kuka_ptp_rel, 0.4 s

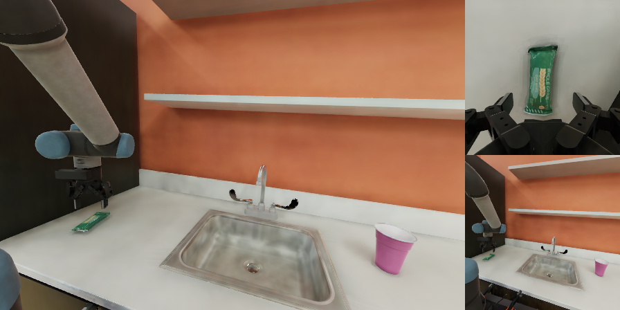R joints -155 -76 118 -132 -90 -176, 391 331 181, 0 0 -100, -36 93 0, 85. Camera -62 -324 508, 95 25 -16, 27 -96 6

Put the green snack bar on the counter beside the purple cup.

PTP_REL {A1 -0.07, A2 1.59, A3 2.12, A4 -3.81, A5 -0.50, A6 4.24}
GRIP(84.6)
